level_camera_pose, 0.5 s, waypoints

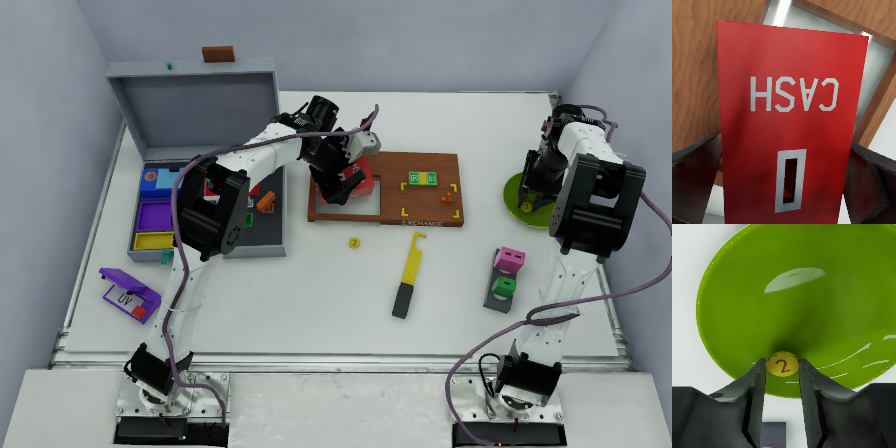R 439 946 588, 5 99 15, 94 1 -34, 25. L 6 930 627, 54 83 15, 32 -4 -95, 88. Camera 976, 0 87 49, 100 0 0
R610736397505599515594501466025 L501733407554583515532496405088

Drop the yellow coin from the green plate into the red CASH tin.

R592715400504591540597506475012 L495714409563573527539500408088
